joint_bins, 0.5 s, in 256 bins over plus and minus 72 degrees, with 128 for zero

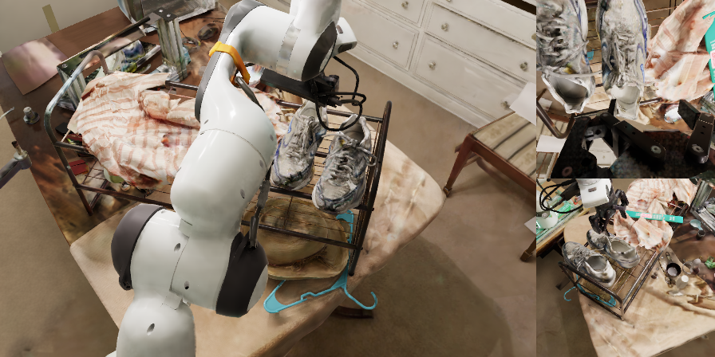R joints -19 14 22 -75 2 102 1, 684 21 483, 22 13 -97, -2 99 13, 89. Camera -111 -265 1245, 57 26 -78, 42 -91 0

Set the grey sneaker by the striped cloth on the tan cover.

128 129 128 129 128 127 127 255
